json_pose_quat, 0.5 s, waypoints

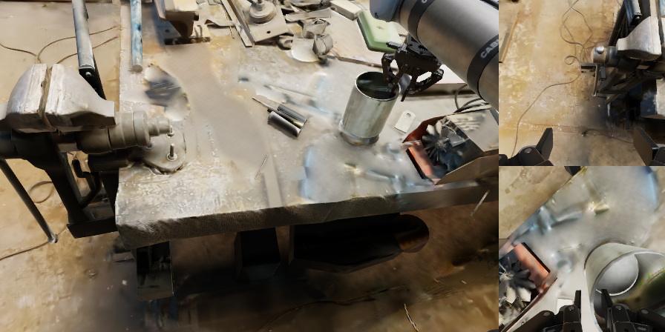R 549 -602 170, -8 -7 -99, 70 70 -10, 26. L 375 366 369, 46 -3 -89, 1 -100 3, 87. Camera 76 0 699, 52 -28 -81, -29 -95 14
{"right": {"position": [0.549, -0.602, 0.170], "rotation": [0.022, -0.383, -0.922, 0.047], "gripper": 0.026}, "left": {"position": [0.375, 0.366, 0.369], "rotation": [0.015, 0.971, 0.009, 0.236], "gripper": 0.087}}

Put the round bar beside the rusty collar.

{"right": {"position": [0.552, -0.598, 0.224], "rotation": [0.021, -0.383, -0.922, 0.047]}}
